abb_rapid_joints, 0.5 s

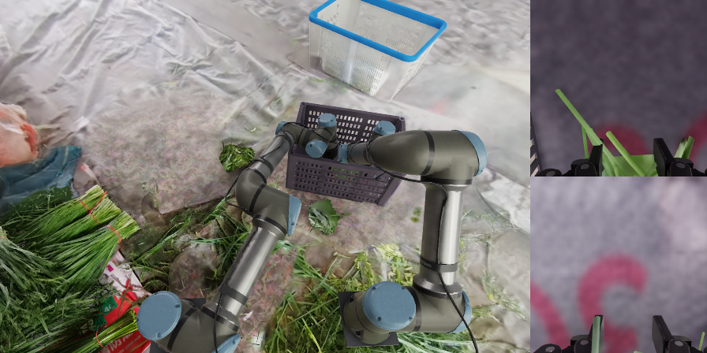R joints -93 -139 -93 -41 95 102, 639 -450 57, -6 7 -100, -96 26 8, 45. L joints -120 -176 -16 -81 75 -105, 679 -317 48, -14 -18 -97, 96 -26 -9, 45. Camera -144 24 1237, 56 -1 -83, -4 -100 -1
T_ROB_R: MoveAbsJ [-93.4,-139.3,-93.0,-40.7,95.3,101.8], vmax, fine, tool0;
T_ROB_R: g_MoveTo 44.7;
T_ROB_L: MoveAbsJ [-120.0,-175.7,-15.7,-81.1,75.4,-105.3], vmax, fine, tool0;
T_ROB_L: g_MoveTo 45.0;

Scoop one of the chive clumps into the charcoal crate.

T_ROB_R: MoveAbsJ [-93.5,-139.5,-93.0,-40.4,95.3,101.8], vmax, fine, tool0;
T_ROB_R: g_MoveTo 44.4;
T_ROB_L: MoveAbsJ [-120.0,-175.5,-16.4,-80.6,75.5,-105.3], vmax, fine, tool0;
T_ROB_L: g_MoveTo 44.5;
